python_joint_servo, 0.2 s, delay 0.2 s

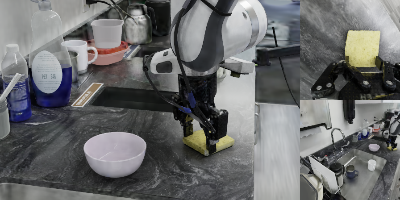R joints -18 16 -18 -137 -1 152 -85, 390 -313 12, -7 -8 -99, -76 65 0, 66. Camera 316 518 448, 20 -91 -38, -98 -21 0
arm.servo_j([-0.316, 0.287, -0.319, -2.391, -0.020, 2.657, -1.492])
arm.gripper.move(0.066)

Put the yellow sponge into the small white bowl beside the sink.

arm.servo_j([-0.310, 0.157, -0.283, -2.362, 0.034, 2.513, -1.504])
arm.gripper.move(0.040)
